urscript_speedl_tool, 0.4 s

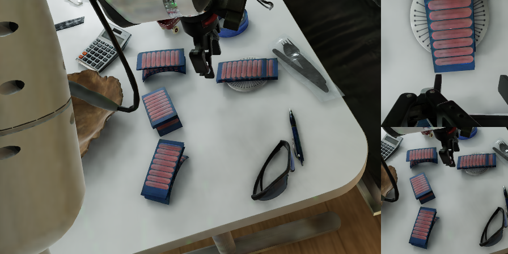R -120 656 656, 1 100 -2, -25 -2 -97, 70. Camera 717, -21 78 59, 97 25 0

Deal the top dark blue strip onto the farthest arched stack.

speedl(in_tool([0.005, -0.007, 0.033, 0.01, 0.00, -0.08]), a=5)
rq_move(53)
